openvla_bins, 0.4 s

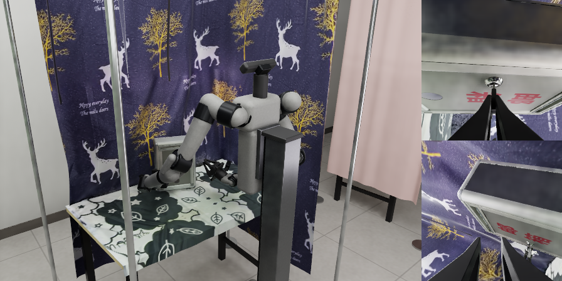R -28 114 1959, -74 -58 34, -30 74 60, 20. L -237 159 1949, 24 -40 88, -12 -92 -38, 4. Camera 959, 0 -94 -34

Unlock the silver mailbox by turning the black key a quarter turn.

128 128 128 128 128 128 56 128 128 128 127 128 128 0
